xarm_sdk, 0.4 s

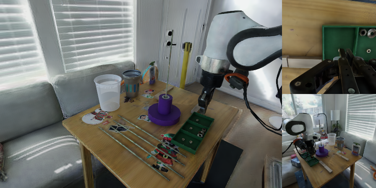R 417 -54 62, 2 0 -100, 14 99 0, 7. Camera 380 534 424, 41 -77 -48, -88 -48 2
arm.set_servo_cartesian([416.7, -53.7, 62.5, -180.0, 1.0, 172.1])
arm.set_gripper_position(69)

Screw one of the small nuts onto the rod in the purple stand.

arm.set_servo_cartesian([432.0, -49.8, 154.5, -180.0, 0.3, 194.1])
arm.set_gripper_position(0)
